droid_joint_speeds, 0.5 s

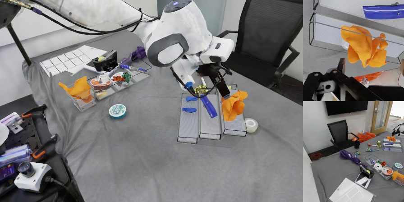R joints -31 52 3 -76 -4 158 1, 755 -415 180, 44 -24 -87, 49 87 1, 88. Camera 265 -723 632, 39 62 -68, 81 -58 -6

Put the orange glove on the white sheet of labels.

[0.01, 0.30, -0.02, 0.36, 0.00, 0.01, 0.01, 0.00]
